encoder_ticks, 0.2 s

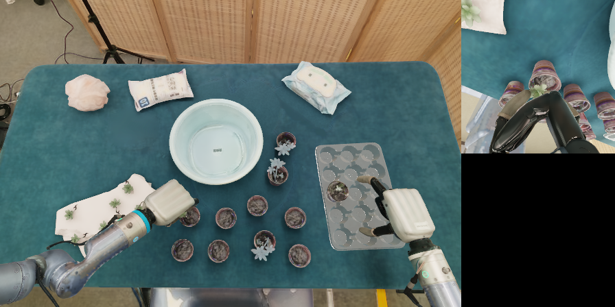R joints 12 -71 3 -100 -81 76 -7, 341 -325 156, 27 63 -72, 94 -1 34, 102, tips -24 72 137, -34 160 141, -29 81 87, -42 78 75, -55 82 61. L joints -54 -76 -2 -97 66 36 34, 365 108 79, -31 -21 -93, 59 -80 -1, 20, tips 27 94 112, 48 115 133, 46 76 89, 53 76 66, 69 76 56. Camera 209 -26 859, 37 0 -93, -6 -100 -2
2183,1243,2086,906,1130,2908,1967,102,-24,72,137,-34,160,141,-29,81,87,-42,78,75,-55,82,61,1429,1189,2020,941,2794,2459,2438,20,27,94,112,48,115,133,46,76,89,53,76,66,69,76,56

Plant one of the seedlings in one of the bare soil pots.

2183,1243,2086,906,1130,2908,1967,102,-24,72,137,-34,160,141,-29,81,87,-42,78,75,-55,82,61,1431,1170,2019,955,2803,2466,2439,18,27,94,112,48,115,133,46,76,89,53,76,66,69,76,56
